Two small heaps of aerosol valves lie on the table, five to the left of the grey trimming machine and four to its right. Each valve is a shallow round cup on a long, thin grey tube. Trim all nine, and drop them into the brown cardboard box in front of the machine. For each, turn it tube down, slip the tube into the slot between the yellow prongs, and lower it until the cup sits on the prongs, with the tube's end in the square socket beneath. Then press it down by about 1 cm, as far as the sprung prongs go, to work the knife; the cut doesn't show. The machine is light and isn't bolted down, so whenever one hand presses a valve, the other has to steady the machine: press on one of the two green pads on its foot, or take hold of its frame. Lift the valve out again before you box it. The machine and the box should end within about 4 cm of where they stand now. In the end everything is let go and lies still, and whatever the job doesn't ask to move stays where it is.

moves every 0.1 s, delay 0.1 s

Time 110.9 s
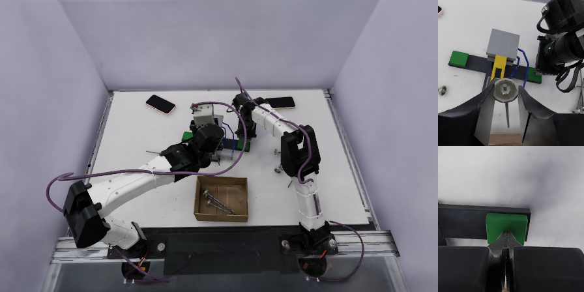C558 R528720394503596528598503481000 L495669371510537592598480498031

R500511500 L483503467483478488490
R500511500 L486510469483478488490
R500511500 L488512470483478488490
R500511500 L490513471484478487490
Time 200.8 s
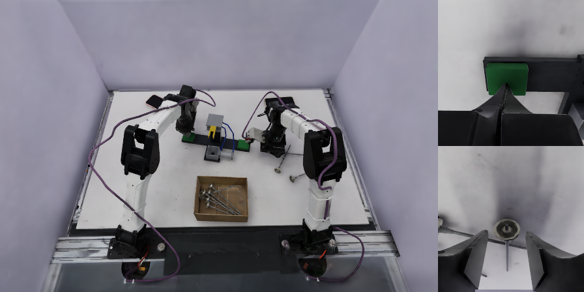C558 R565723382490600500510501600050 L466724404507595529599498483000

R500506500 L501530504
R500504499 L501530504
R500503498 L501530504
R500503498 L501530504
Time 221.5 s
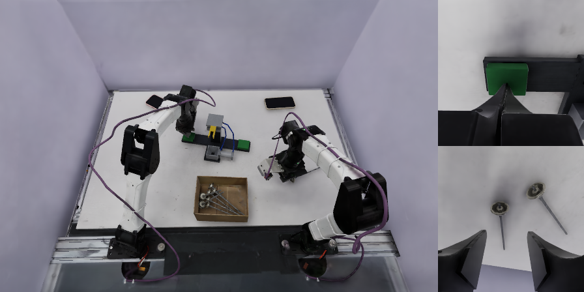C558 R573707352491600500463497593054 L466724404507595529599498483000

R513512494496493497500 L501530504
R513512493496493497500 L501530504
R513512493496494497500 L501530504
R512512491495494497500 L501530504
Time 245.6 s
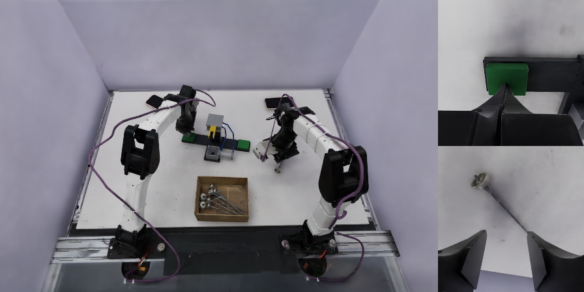C558 R568708372488599501456494589053 L466724404507595529599498483000

R509518494493496497500 L501530504
R507517493492497497500 L501530504
R505515492492498498500 L501530504
R505515492492499498500 L501530504
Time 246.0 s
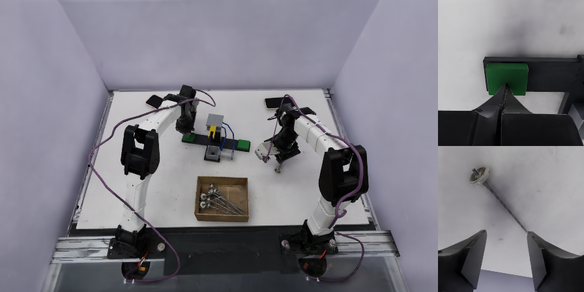C558 R570709373489599501454494588053 L466724404507595529599498483000

R504514491492499498500 L501530504
R504514491492499498500 L501530504
R503512492493500498500 L501530504
R503507493495500498500 L501530504
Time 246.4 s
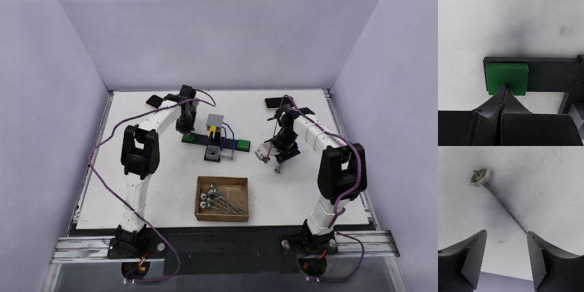C558 R570711373490599498453497588053 L466724404507595529599498483000

R502502494 L501530504
R502500495 L501530504
R501499496 L501530504
R500499497 L501530504
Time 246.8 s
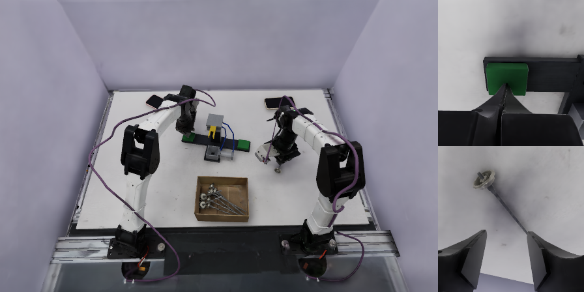C558 R571712372491599495453500588053 L466724404507595529599498483000

L501530504
L501530504
L501530504
L501530504
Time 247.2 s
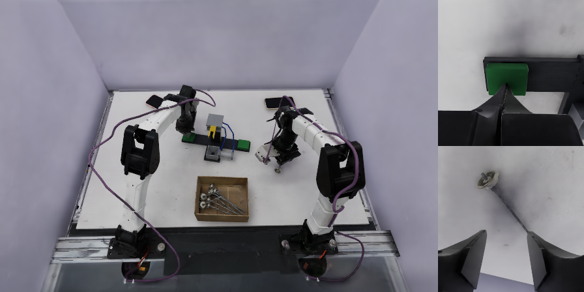C558 R571712371492599494453501588053 L466724404507595529599498483000

R500505501 L501530504
R500512501 L501530504
R500522501501500501490 L501530504
R500529504502500501490 L501530504
R499523507503500501492 L501530504
R498522510503500501500 L501530504
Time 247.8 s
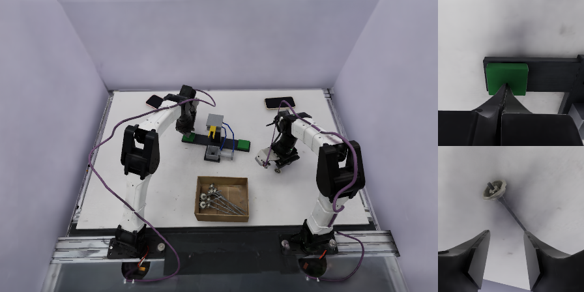C558 R571718369492599491453504588045 L466724404507595529599498483000

R498520511504500501500 L501530504
R498521509504500501500 L501530504
R499517508503500501500 L501530504
R499510508503500501460 L501530504
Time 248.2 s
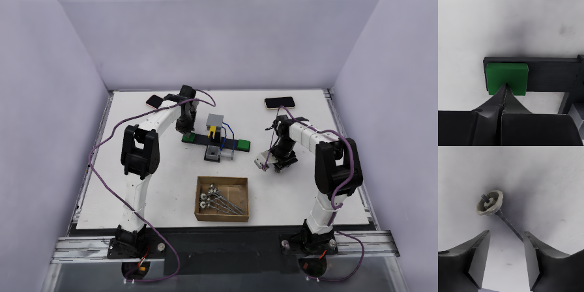C558 R571724369492599491453504588044 L466724404507595529599498483000

R498504510504500501460 L501530504
R499502508503500501470 L501530504
R499502506 L501530504
R499502505 L501530504
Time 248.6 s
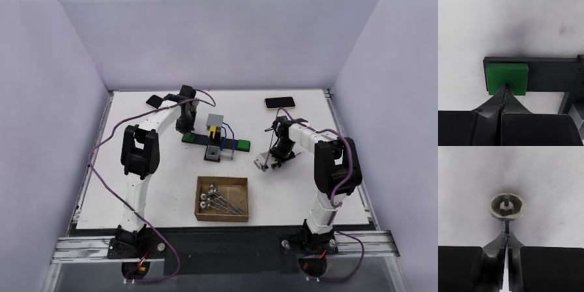C558 R571725370492599493453502588004 L466724404507595529599498483000

R499502505 L501530504
R502501506501506501498 L501530504
R505501506500510500498 L501530504
R507499507500513500498 L501530504
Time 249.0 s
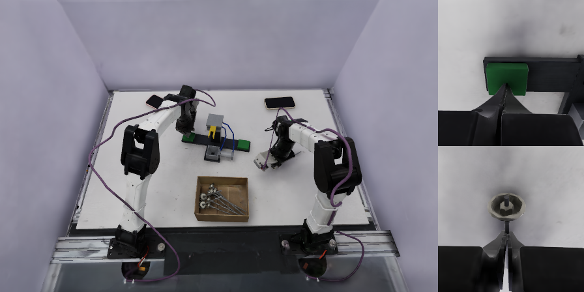C558 R572726371492599494455502589004 L466724404507595529599498483000

R507497509501515500498 L501530504
R506496510502516501498 L501530504
R505496512502517501498 L501530504
R503496511502515501498 L501530504
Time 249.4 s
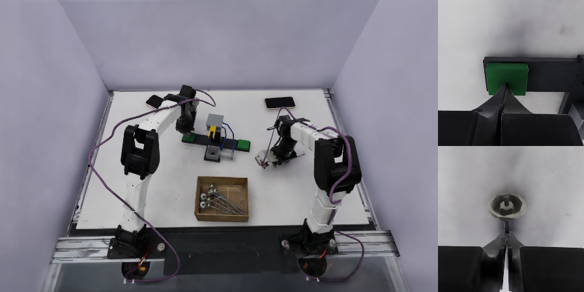C558 R574726372492599494465502594004 L466724404507595529599498483000

R501496510502511501540 L501530504
R499496508501507501540 L501530504
R498496507501504501536 L501530504
R498495507502503501507 L501530504
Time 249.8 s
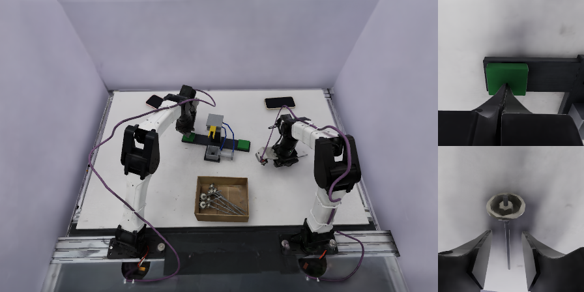C558 R575727372492600495473503596041 L466724404507595529599498483000

R498495507502503501500 L501530504
R498495507502502501500 L501530504
R498495506 L501530504
R498497503 L501530504
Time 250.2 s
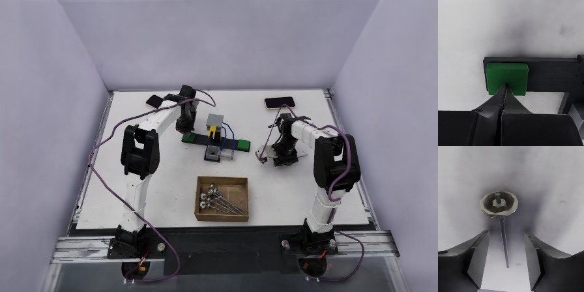C558 R575726374491600497475501597046 L466724404507595529599498483000

L501530504
L501530504
L501530504
L501530504
L501530504
L501530504
L501530504
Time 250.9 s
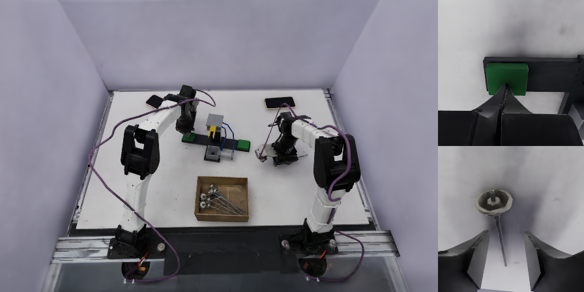C558 R575725374491600497476500597046 L466724404507595529599498483000

L501530504
R496500495 L501530504
R492499491500498499500 L501530504
R486499487500497499500 L501530504
R482499484500497499500 L501530504
R481498485501497498500 L501530504
R487495490502498499500 L501530504
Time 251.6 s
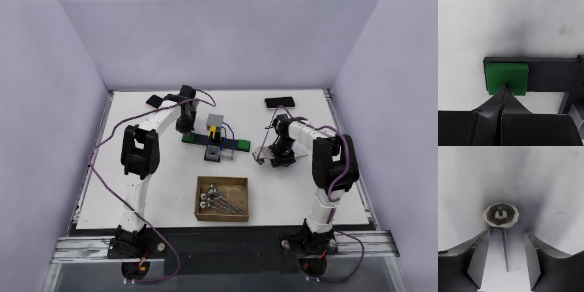C558 R571726372491599495473503596046 L466724404507595529599498483000

R491495493 L501530504
R493496494 L501530504
R492496494 L501530504
R491496494 L501530504
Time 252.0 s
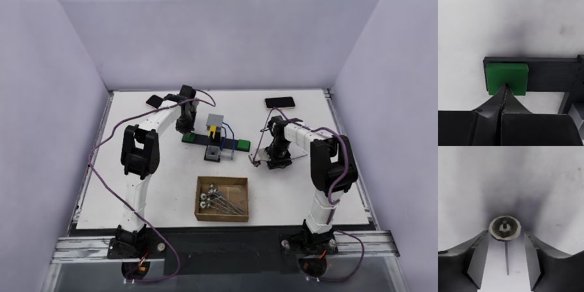C558 R568726370492599494472503596046 L466724404507595529599498483000

R490496494 L501530504
R490496494 L501530504
R493496494 L501530504
R496496495 L501530504
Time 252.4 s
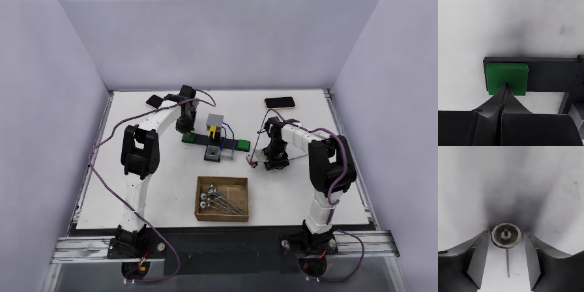C558 R565726369492599494472503596046 L466724404507595529599498483000

R498496496 L501530504
R499496497 L501530504
R499496497 L501530504
R500496498 L501530504
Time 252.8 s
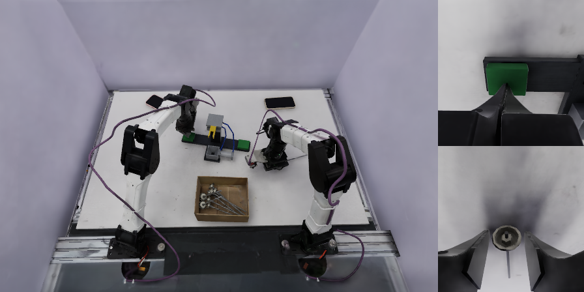C558 R565726368492600495473503596046 L466724404507595529599498483000

R500497499 L501530504
L501530504
L501530504
L501530504
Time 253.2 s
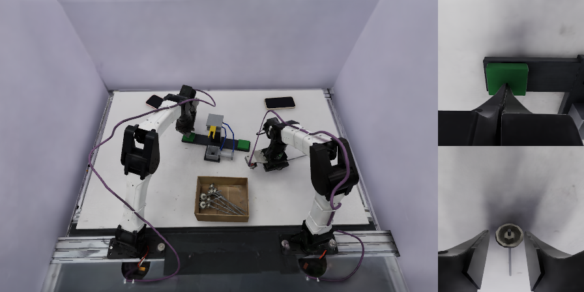C558 R564725368491600496472501596046 L466724404507595529599498483000

L501530504
R501500500500500499460 L501530504
R501500500500500499460 L501530504
R501501500500500499467 L501530504
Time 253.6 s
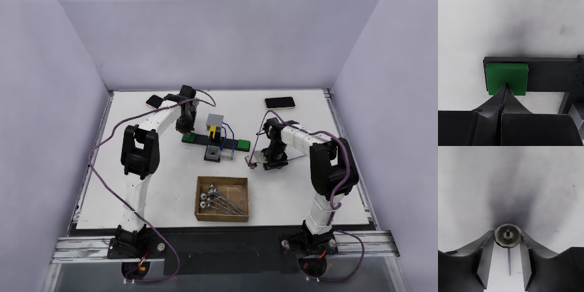C558 R564725368492600497472501596032 L466724404507595529599498483000

R501501500500500499471 L501530504
R501501500500500500471 L501530504
R500501500500500500471 L501530504
R499487501500501501490 L501530504
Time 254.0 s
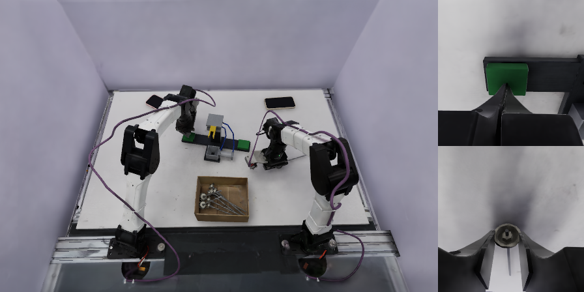C558 R564725368493600497472501596030 L466724404507595529599498483000

R499473502501502502490 L501530504
R493456503505507508490 L501530504
R486440506509512513490 L501530504
R477434504512516518490 L501530504
R472437501512518521490 L501530504
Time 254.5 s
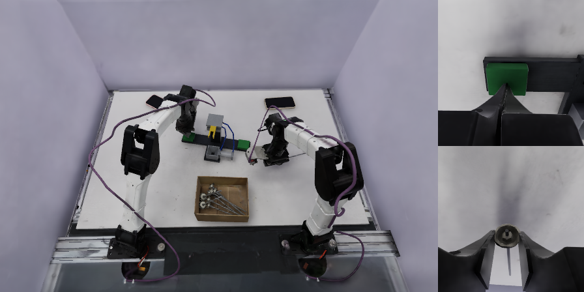C558 R563716369488599503478494597030 L466724404507595529599498483000

R467447498510519522490 L501530504
R463454497509519522490 L501530504
R458458498510519523490 L501530504
R456459501512520524490 L501530504
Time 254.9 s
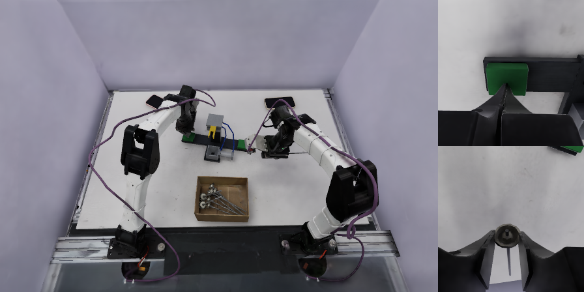C558 R556701366474595518497481598030 L466724404507595529599498483000

R457461503513520524490 L501530504
R458466502513521524490 L501530504
R458471503512521524490 L501530504
R459473505513521524490 L501530504
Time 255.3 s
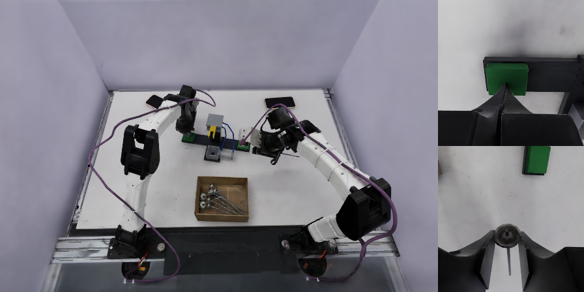C558 R545691363461586534519471594030 L466724404507595529599498483000

R461472508514522524490 L501530504
R462471511516523523490 L501530504
R463470512517524524490 L501530504
R463469514517524524490 L501530504
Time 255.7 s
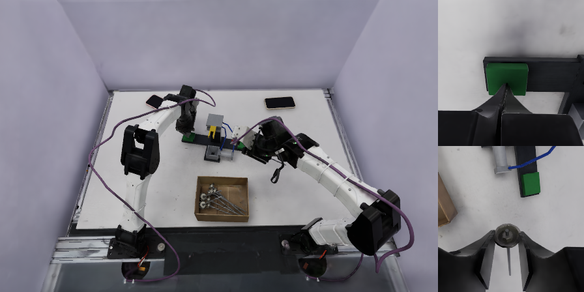C558 R532687359453572551542468585030 L466724404507595529599498483000

R464468515518524524490 L501530504
R465467516518525525490 L501530504
R466467515519525525490 L501530504
R468467515519526526490 L501530504
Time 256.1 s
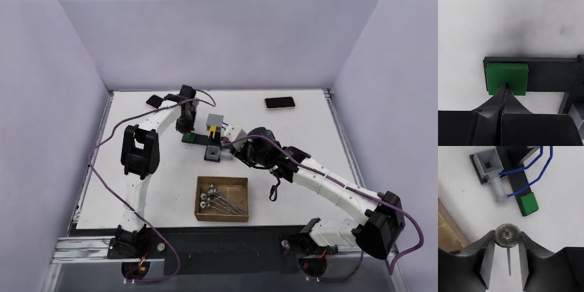C558 R522684358452560564558467574030 L466724404507595529599498483000

R470466515519526527490 L501530504
R470466516519526527490 L501530504
R470470516518526527490 L501530504
R470475515517527526490 L501530504
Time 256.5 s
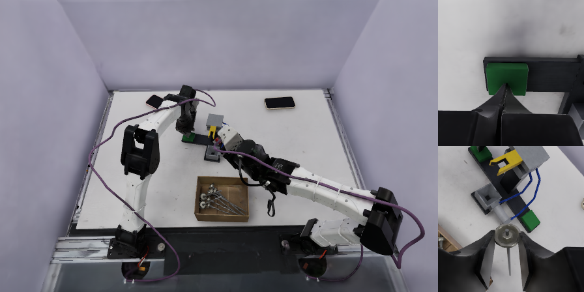C558 R512678358456540580576471557030 L466724404507595529599498483000

R472478514517527526490 L501530504
R475477513517526526490 L501530504
R484478513514521521490 L501530504
R487478512513520521490 L501530504
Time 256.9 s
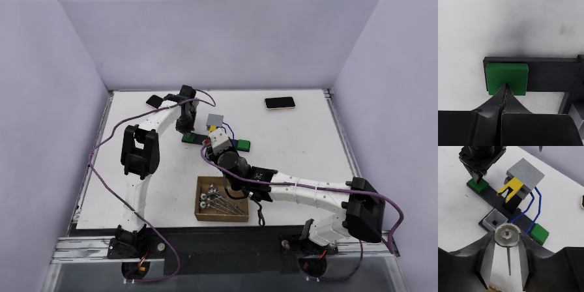C558 R500677359467521592591479537030 L466724404507595529599498483000

R488478512512518520490 L501530504
R486480510512517519490 L501530504
R487482509509513516490 L501530504
R488480508509512516490 L501530504
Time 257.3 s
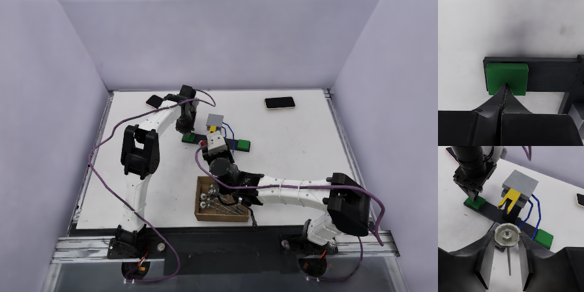C558 R497677360478511597596486523030 L466724404507595529599498483000

R490477510509511516490 L501530504
R488478510509511516490 L501530504
R487482510508510514490 L501530504
R487483508508509513490 L501530504
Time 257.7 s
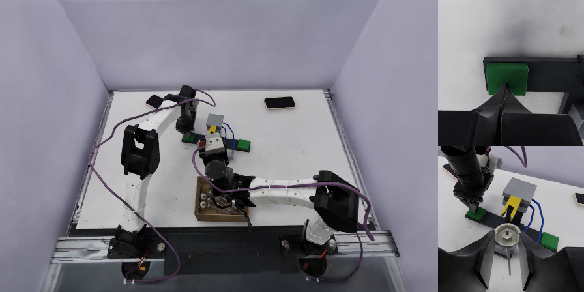C558 R495675362484505599599494516030 L466724404507595529599498483000

R489483507507508512490 L501530504
R492483506506506510490 L501530504
R494484505505505508490 L501530504
R495485505504503506490 L501530504
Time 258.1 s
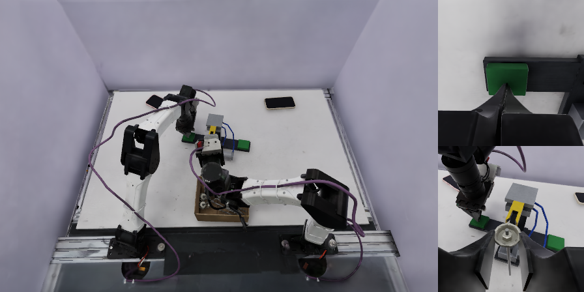C558 R493674363490500599599500510030 L466724404507595529599498483000

R495488504503502504490 L501530504
R494490504502502503490 L501530504
R494490504502502503490 L501530504
R495492503502501503490 L501530504
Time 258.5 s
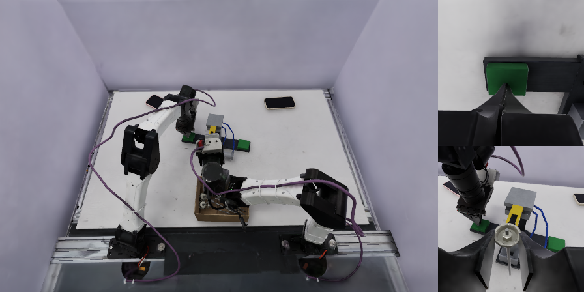C558 R492673363491498600600502509030 L466724404507595529599498483000

R497496502 L501530504
L501530504
L501530504
L501530504
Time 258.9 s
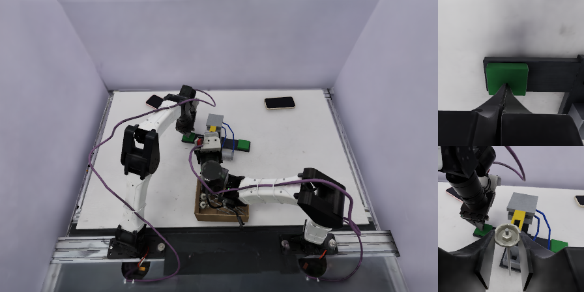C558 R491671364492496600600505508030 L466724404507595529599498483000

L501530504
L501530504
R501501506498502501490 L501530504
R502503511497503502490 L501530504
R503505520497505502490 L501530504
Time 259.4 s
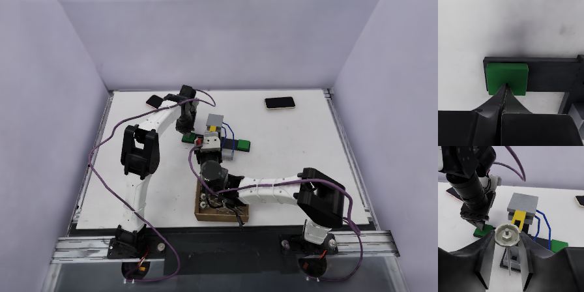C558 R490670364492496600600506508030 L466724404507595529599498483000

R507511527498507501490 L501530504
R509513529498508499490 L501530504
R509513526498507499490 L501530504
R507508521499505500490 L501530504
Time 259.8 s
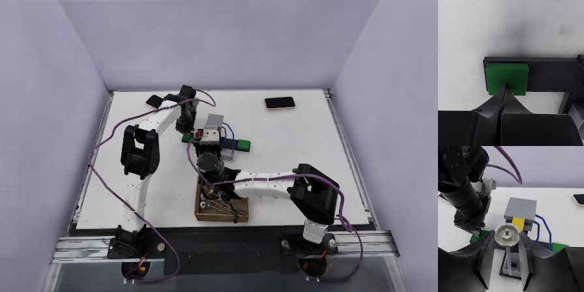C558 R491672371499497600600506502030 L466724404507595529599498483000

R507504519499505501490 L501530504
R507507520499505501490 L501530504
R507511522499505501490 L501530504
R507519518499505500490 L501530504
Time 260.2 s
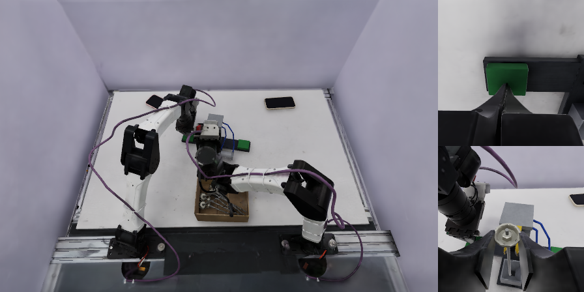C558 R492673378504497600600506496030 L466724404507595529599498483000

R506525512499503500490 L501530504
R505529507 L501530504
R506529504499501500490 L501530504
R507531503 L501530504
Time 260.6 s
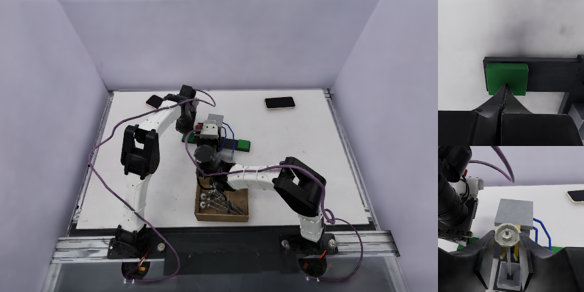C558 R493679381507498600600505493030 L466724404507595529599498483000

R507532502498501497490 L501530504
R507530501497500497490 L501530504
R507530500496500495490 L501530504
R506526499497499496490 L501530504
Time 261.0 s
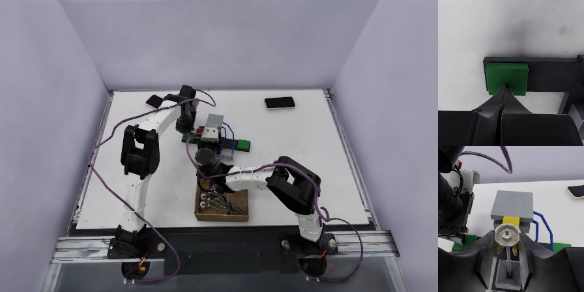C558 R493684381508498600600505492030 L466724404507595529599498483000

R506526499496499495490 L501530504
R507530499496499494490 L501530504
R507533499495499493490 L501530504
R507534499495499492490 L501530504
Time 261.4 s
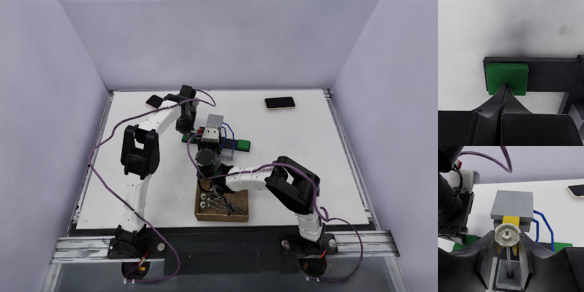C558 R493684381509497600599507492030 L466724404507595529599498483000

R507532499495499492490 L501530504
R507530499495499492490 L501530504
R507529499494499492490 L501530504
R507529499494499492490 L501530504
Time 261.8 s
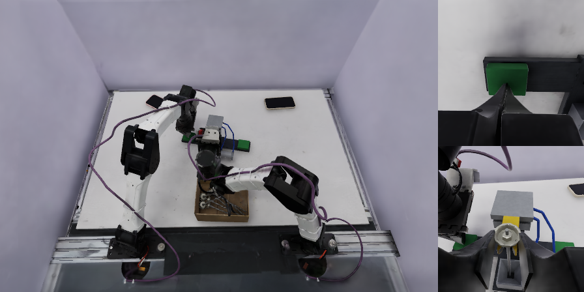C558 R493685381509497600599507492030 L466724404507595529599498483000

R507529499494499491490 L501530504
R507527499495499491490 L501530504
R506524499495500492490 L501530504
R506523499495500492490 L501530504
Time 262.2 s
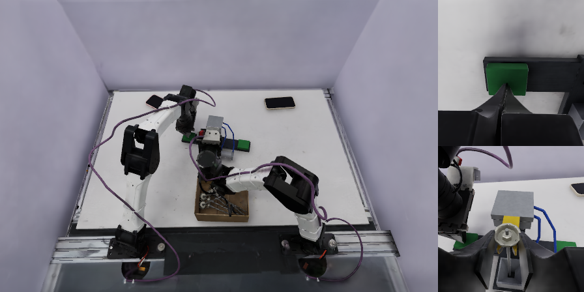C558 R493686381507497600599509493030 L466724404507595529599498483000

R506523499495501491490 L501530504
R506523499495501491490 L501530504
R506508499496501494490 L501530504
R506493499497501496490 L501530504
R506478499499501499490 L501530504
R506477499 L501530504
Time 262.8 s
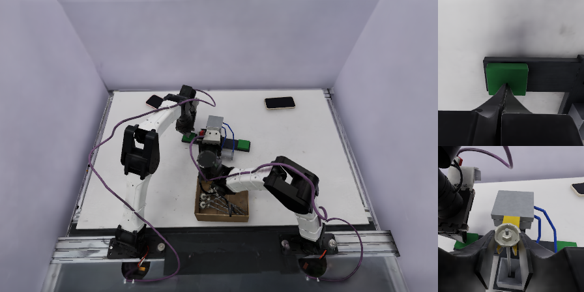C558 R493686381507497600599508494030 L466724404507595529599498483000

R503463498 L501530504
R500451498 L501530504
R498444497 L501530504
R498447493499497501490 L501530504
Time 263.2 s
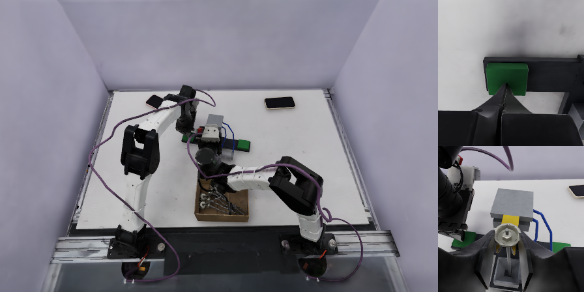C558 R493683381506501600600502494030 L466724404507595529599498483000

R498451488498493500490 L501530504
R496449481496488500490 L501523504
R493448476493483498490 L500516504
R493449473491481496490 L497504503
